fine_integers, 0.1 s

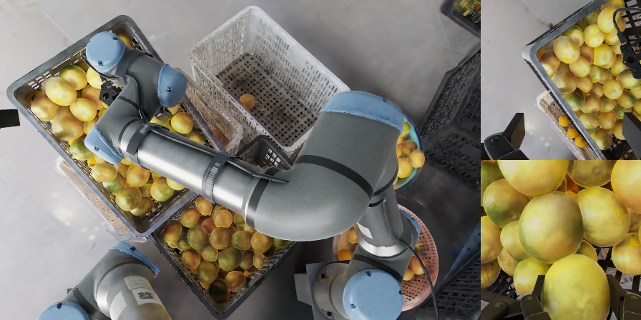R 542 123 465, 10 -22 -97, 95 31 3, 59. L 375 378 774, 46 -1 -89, -1 -100 1, 88. Camera 93 5 1332, 30 -9 -95, -10 -99 6
54218,12327,46487,17201,23650,-1736,5860,37549,37840,77406,30421,-150,7461,8760

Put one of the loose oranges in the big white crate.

54051,12831,48496,17206,23648,-1661,1901,37548,37841,77407,30421,-150,7461,8760
